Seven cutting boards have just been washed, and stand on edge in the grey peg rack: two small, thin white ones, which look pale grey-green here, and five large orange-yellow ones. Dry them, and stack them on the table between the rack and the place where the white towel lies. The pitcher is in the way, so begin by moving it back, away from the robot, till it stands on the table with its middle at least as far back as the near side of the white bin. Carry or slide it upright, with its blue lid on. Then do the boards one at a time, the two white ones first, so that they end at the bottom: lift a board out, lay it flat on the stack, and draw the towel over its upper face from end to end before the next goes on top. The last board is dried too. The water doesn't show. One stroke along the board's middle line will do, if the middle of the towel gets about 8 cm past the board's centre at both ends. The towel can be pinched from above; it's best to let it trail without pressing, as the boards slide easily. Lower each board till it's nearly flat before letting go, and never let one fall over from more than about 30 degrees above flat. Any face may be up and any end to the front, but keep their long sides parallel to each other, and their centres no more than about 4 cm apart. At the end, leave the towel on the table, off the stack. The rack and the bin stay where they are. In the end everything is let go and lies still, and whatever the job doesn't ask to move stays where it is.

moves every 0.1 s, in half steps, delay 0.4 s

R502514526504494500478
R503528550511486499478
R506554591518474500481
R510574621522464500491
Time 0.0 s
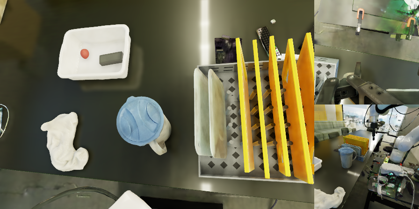C569 R459617212491598481401488488088e444529110

R512590642527458500500
R515598654527456500500
R516600656526456498500
R517600653524456499500
R512594631518464500500
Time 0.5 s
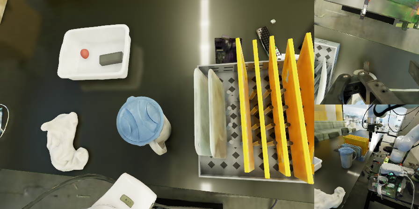C569 R459623225493599492403491476065e445526116

R511586614513472500500
R509578589509482500500
R509572574505488502500
R507548553503492501500
R506528538
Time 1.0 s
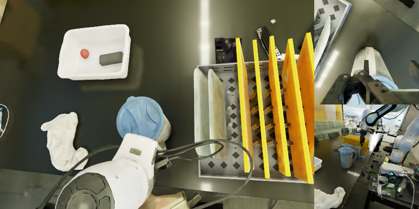C569 R461640249494600507412498452065e449522138

R505510527
R502500521
R502496517
R502498517
R502500513
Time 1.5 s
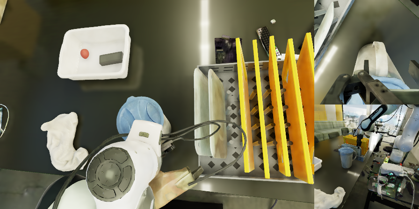C569 R462651257494599509415499448065e449522153

R503502510
R501504506
R499504503
hold
hold
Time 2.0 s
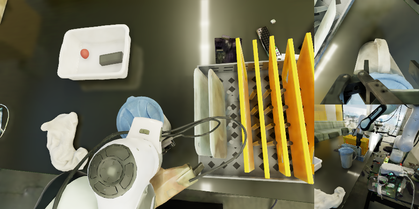C569 R462650259493599510415500447065e449522155

hold
hold
hold
hold
hold
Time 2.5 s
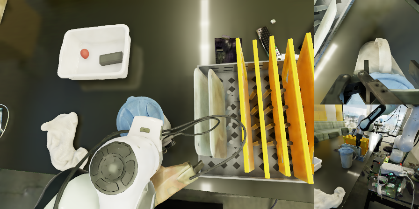C569 R462651260493599510416500446065e448522156

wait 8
R496526502500504500500
R492556506
R490582507500506500500
R489582505
R489582505
R490570507497502499500
R492562506
R492552506
R495546507
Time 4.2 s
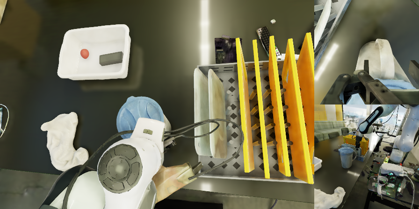C569 R461659261493599511414499449065e448523162

R495538507
R495534507499500498500
R493530508
R493530508
R493530508
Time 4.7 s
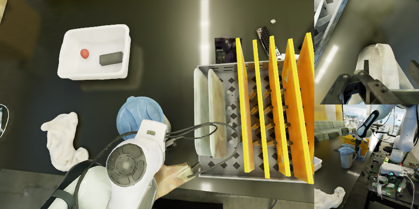C569 R460668261493599511413499451065e446525170

R494526510
R496520509
R497516508
R497512508500498500460
R496510506500498500460
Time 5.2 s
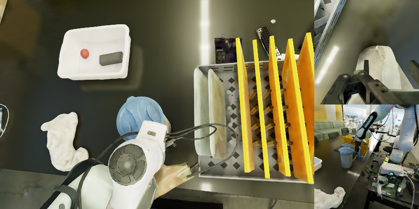C569 R460671261493599511412499452065e446526173

R496510506500498500460
R497510504499498498460
R499508503499498498460
R501506502499498498467
R503502501500500500474
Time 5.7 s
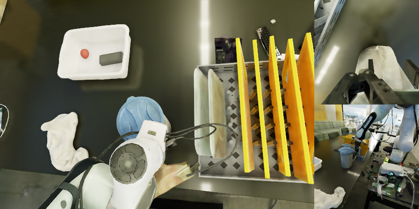C569 R460673262493599511412499452048e446527174

R502502499500500500474
R502502499500500500474
hold
hold
hold
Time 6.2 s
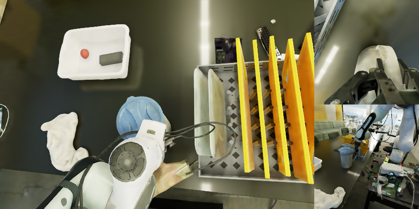C569 R459673262493599511413500451027e445528176

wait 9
R505502520
R507502541500504500490
R511502566
R512502581498508501490
R512504595496510502490
R500500500500500500490
R500500500
R494500471
R493500468
R493500468
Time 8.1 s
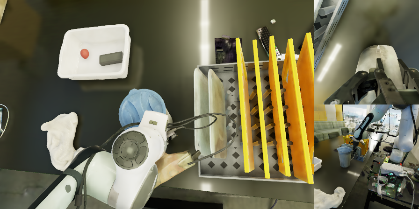C569 R462673270495599513413502451027e445529180

R494498470
R494498470
R492498471
R493490472
R494482474
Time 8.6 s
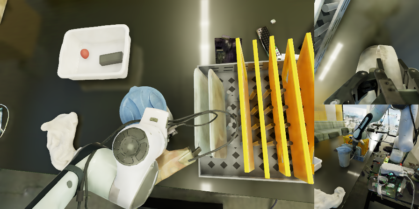C569 R462674272495599514413503452027e445530181

R493474477
R494466479
R494466479
R494466479
R494468479
R494468479
R494468483
R495470491
R496474500
R496484504
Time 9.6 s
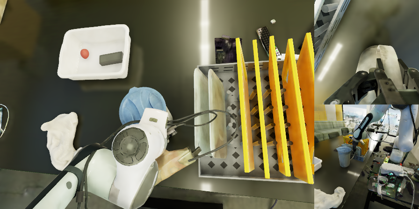C569 R462673270495599512413502450027e445530180

R496494504
R498502505
R500506504
R503508505
R503506505
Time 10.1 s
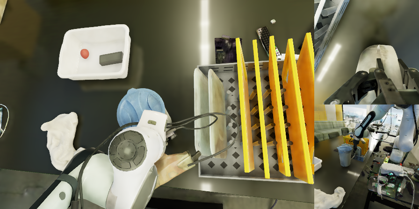C569 R461669268494599512413501451027e446528176

R503506505
R503506505
R503506505
R503506505
R504504507
R502500508
R502498508
R501498506
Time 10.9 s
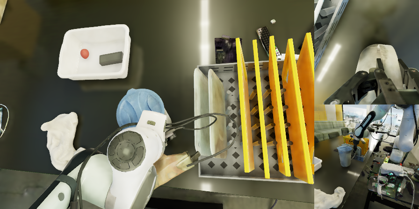C569 R461669268494599512413501451027e446527175

R502500504
hold
hold
hold
hold
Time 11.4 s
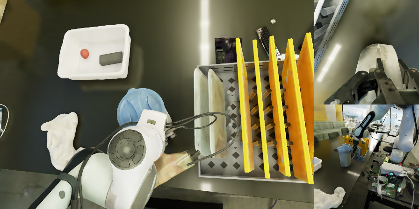C569 R461669269495599512413501451027e446528176

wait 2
R502494526500502500490
R507488553500506500490
R511486584500508500490
R511486602498510501490
R514492616496512502490
R516498624496514502490
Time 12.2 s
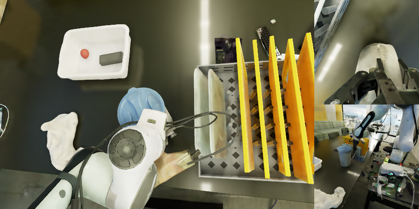C569 R461669270495599513412502452027e445528177

R519504630495514503490
R520508633496516504490
R520512636496516504490
R521512638496516504490
R519512639496516504490
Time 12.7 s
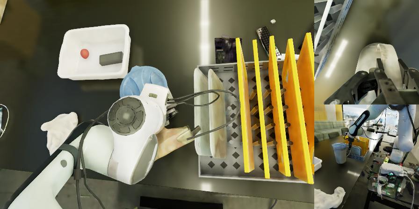C569 R464666289497599516410504457027e445533186

R518510641496516506490
R518510641496516506490
R518510641496516506490
R516516624496512506490
R512520608496510506490
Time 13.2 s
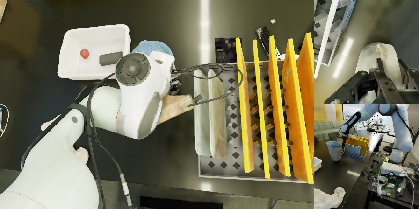C569 R467666312499599517407505464027e444545201

R510528587496508506490
R508532572496506506490
R504532552497504508490
R502530535497504508490
R501520520497504508490
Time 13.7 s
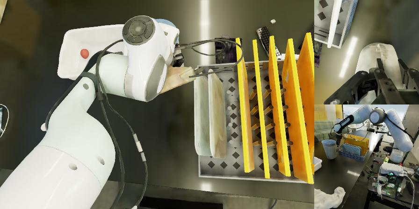C569 R471668333500599517405505470027e446560213

R499508512497504508490
R497502504496504509535
R496502502496504509535
R496502500496504509535
R496506496495504507525
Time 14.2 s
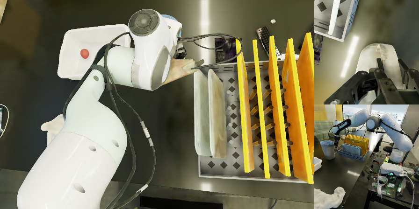C569 R472673341500598517405505471027e447571219

R497508495496502506516
R500508496497502504507
R499506498
hold
hold
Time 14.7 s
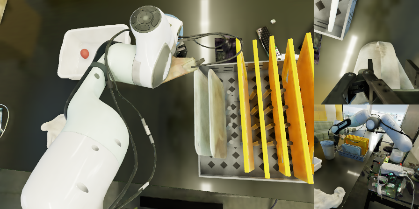C569 R471673342498599517404503472058e448572219

hold
hold
hold
hold
hold
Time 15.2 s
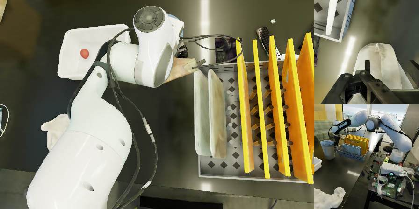C569 R471674341497599516404501472062e449572219

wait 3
R504474487
R508450476
R515412450499502498500
R522382424498504496500
R538390380495514487474
R550410342493524477474
R556448315491534469477
R558480305493540463487
R548502316496538466500
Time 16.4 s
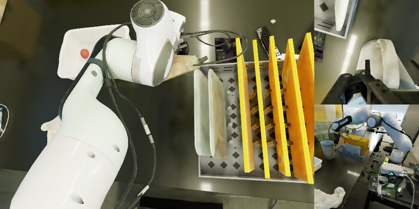C569 R474663340498598518403502474060e448565216

R541512333498532470500
R526518366501522479500
R518520394503514487500
R510524419504506494500
R506526432
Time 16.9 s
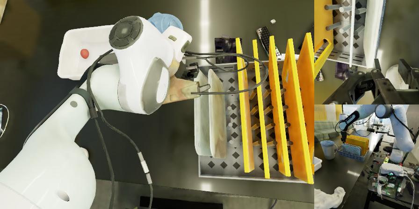C569 R487654314521597509402522495035e442546202

R502518452
R496510466
R494500479
R494496483
R495496485
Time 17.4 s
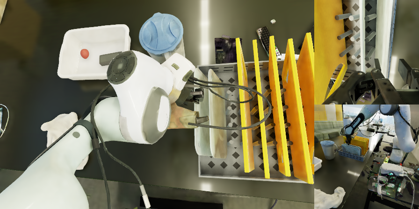C569 R491659299529595506404529504035e439540196

R495496485
R495498485
R496498488
R499498494
hold
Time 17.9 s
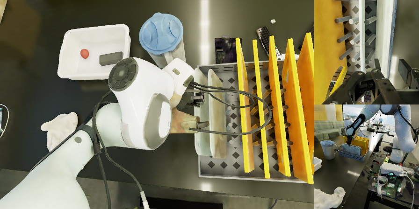C569 R491660297529595507404529504035e439539195

hold
hold
R502502504
R502502504
R502502504
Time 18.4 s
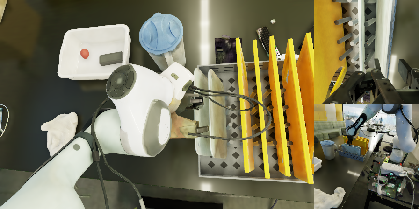C569 R490659295529595508404529504035e440538193

R502502504
R502502504
R502502504
R502502504
R502502504
R502502504
R502502504
R502502504
R502502504
R500502504
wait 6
R506522499
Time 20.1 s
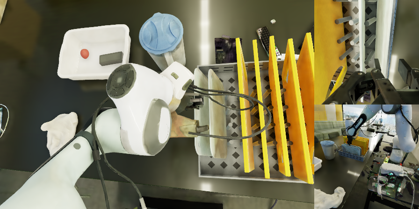C569 R490660295530595508405530503035e439538194

R512538501
R515552503
R513544504
R510542506
R506534508
R505530509
R505526509
R505524509
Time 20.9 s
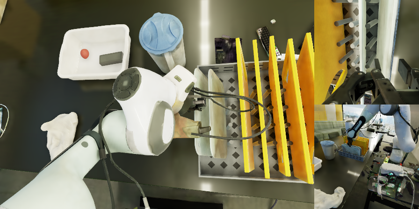C569 R493665295531595507405531503035e439540196

R506524508
R506522508
R504522507
R504516507
R501512506
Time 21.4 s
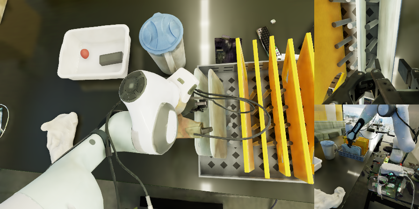C569 R494670295531595507405531504035e439543199

R499506507503498505465
R498504505503498505465
R498502505503498505468
R498502505500498504478
R499502503500498504488
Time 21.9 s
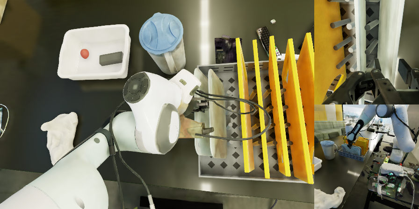C569 R495673295531595507405531504034e439545201

R498502501499498503495
R498502501499498503495
R497502499501498502495
hold
hold
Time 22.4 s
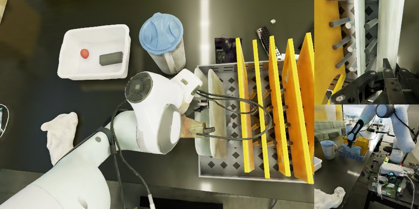C569 R495673296530595507405530504006e440545201

hold
hold
hold
hold
hold
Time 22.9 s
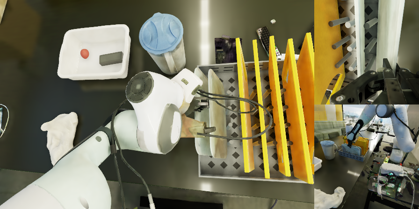C569 R495673296530595508404529504006e440544201

hold
R491472500
R484444499
R473392500
R461344498
R444312486498500496495
R428298474496502493495
R396352445497504481495
R370414425497506468495
R349480406497506459495
R340522397497506454495
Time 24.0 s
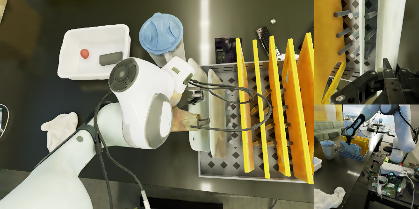C569 R490657299529595509404529502006e439539194

R349546402500506451495
R362554413501506450495
R377570435503506449495
R391586454504506446495
R409608479505504444495
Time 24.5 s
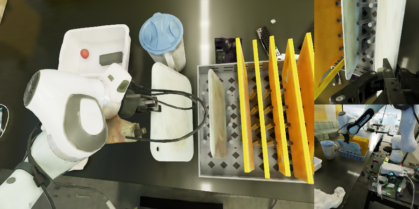C569 R462646290548588507412548500006e432531181

R420622500504504442495
R429626518506504441495
R433626527509502442495
R446612530509504446495
R455596527509504451495
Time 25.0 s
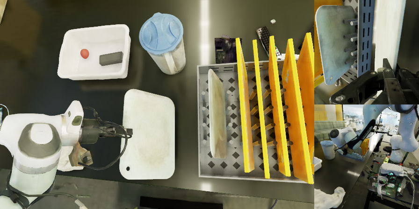C569 R436664276568573505427568498006e415539185

R467582528509504455495
R473570527510504457495
R480554526511504461495
R483546524511502463495
R487536522511502470495
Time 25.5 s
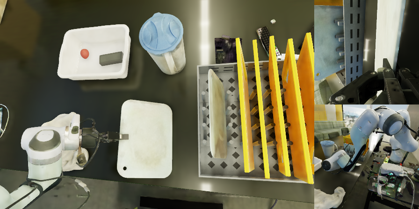C569 R423692276585553505447585496006e394567196

R488530520509500473495
R491516518509500482494
R493506517508500489494
R493496517508500503519
R493490517509502513519
